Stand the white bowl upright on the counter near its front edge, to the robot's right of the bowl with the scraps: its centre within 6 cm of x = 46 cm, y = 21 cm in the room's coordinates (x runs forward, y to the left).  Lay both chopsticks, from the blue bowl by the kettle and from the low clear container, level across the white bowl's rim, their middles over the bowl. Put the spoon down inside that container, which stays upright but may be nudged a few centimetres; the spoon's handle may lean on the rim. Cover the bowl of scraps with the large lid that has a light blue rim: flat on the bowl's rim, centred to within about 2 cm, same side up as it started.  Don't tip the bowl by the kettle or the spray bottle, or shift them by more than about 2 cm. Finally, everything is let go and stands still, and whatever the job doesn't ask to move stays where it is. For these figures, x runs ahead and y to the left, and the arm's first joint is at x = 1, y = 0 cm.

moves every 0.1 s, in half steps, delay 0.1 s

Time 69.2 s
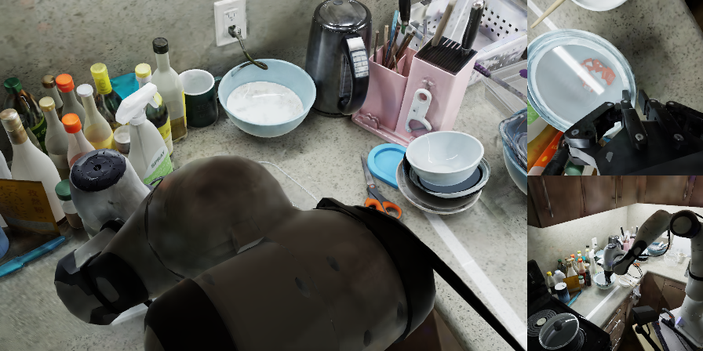C550 R441731387495599516470514405028e504599301

R505468492
R506438487
R508390479
R507354470
R511352468
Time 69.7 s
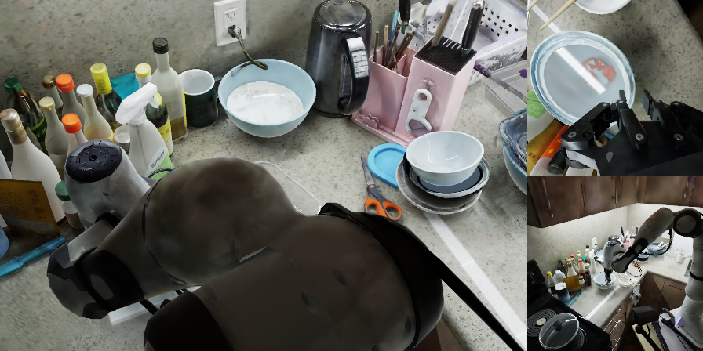C550 R441721386495599516469514406030e505596295

R512364467
R512412474
R509456480
R508490486
R505506490
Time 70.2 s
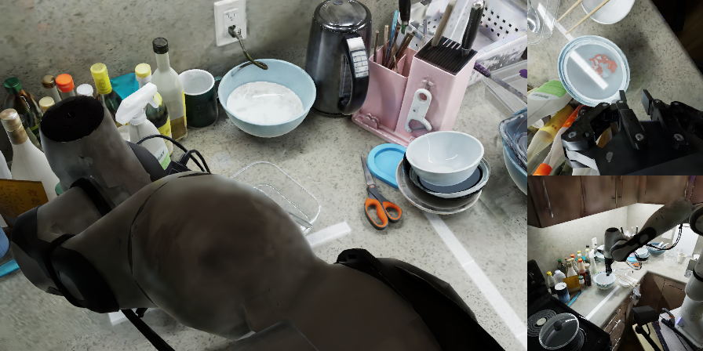C550 R442702383496598518469516406030e507591283

R505508490
R501506490
R500502493
R500500496
hold
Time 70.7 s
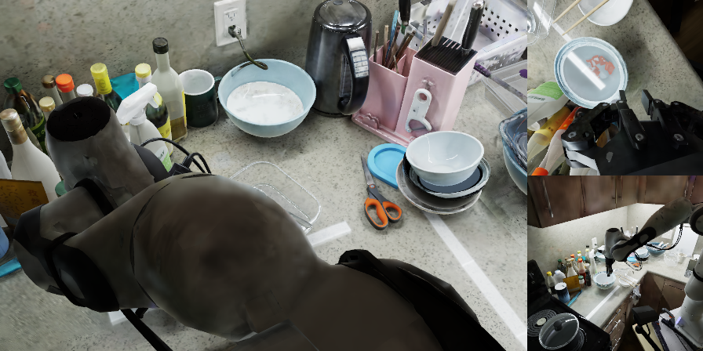C550 R443704382495599515470513405030e507591282

hold
hold
hold
hold
hold
hold
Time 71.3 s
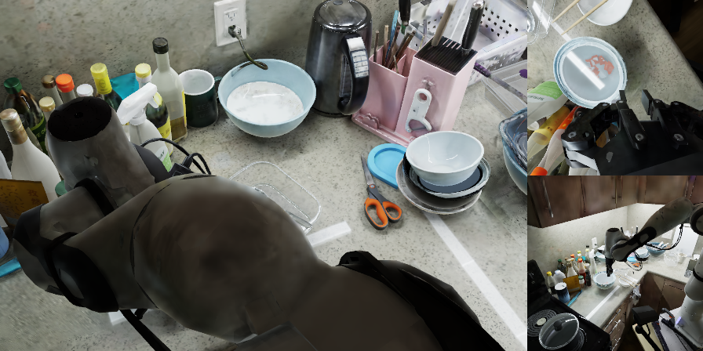C550 R443703382495599516471513405030e507591282

hold
hold
hold
hold
hold
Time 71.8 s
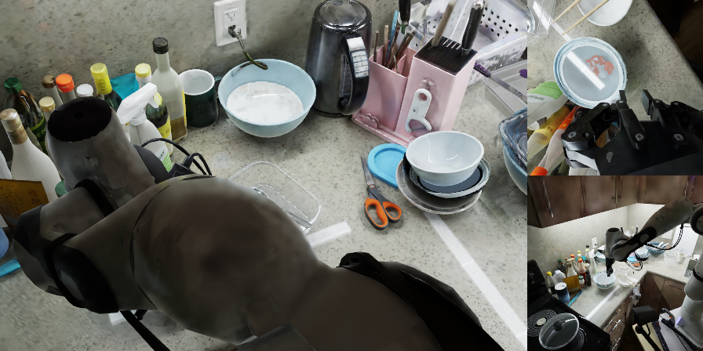C550 R443703382495599516471514405030e507590282

hold
hold
hold
hold
hold
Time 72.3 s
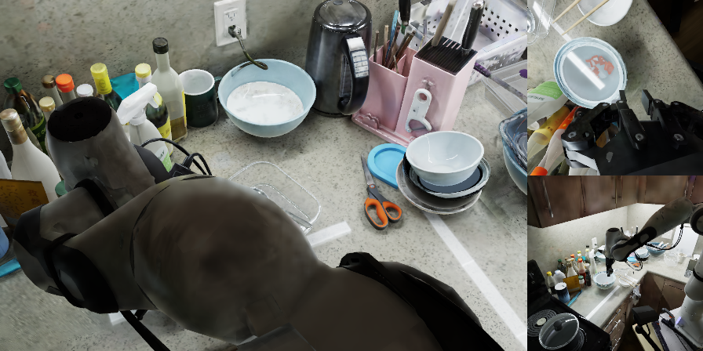C550 R443703382495599516471514405030e507590282

done
